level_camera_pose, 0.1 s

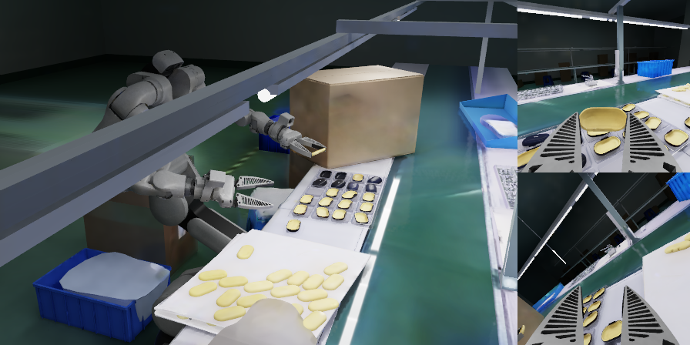R 33 635 1535, 99 13 6, -3 66 -75, 69. L 231 637 1994, 70 19 -69, -70 5 -71, 79. Camera 803, 0 34 94, 100 0 0
R508659634599513506497566425069 L558659749570519431430505429079

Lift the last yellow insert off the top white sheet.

R504662629598519498488554417077 L560664754574531440436503423067
